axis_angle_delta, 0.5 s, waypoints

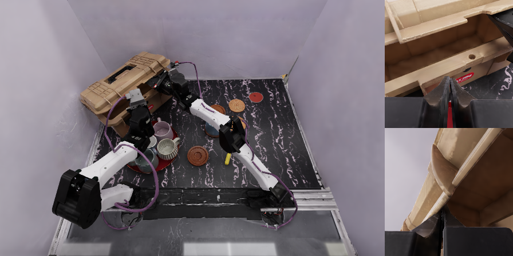R 506 255 249, 62 78 10, 38 -18 -91, 0. L 370 282 227, 92 39 -8, 39 -92 1, 0. Camera -125 23 852, 51 2 -86, 0 -100 -3

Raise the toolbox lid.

right position: 0.0 0.0 -0.1; rotation: -0.35 0.65 0.67 0.2
left position: 2.3 1.4 0.1; rotation: -0.04 -0.26 -0.96 3.4
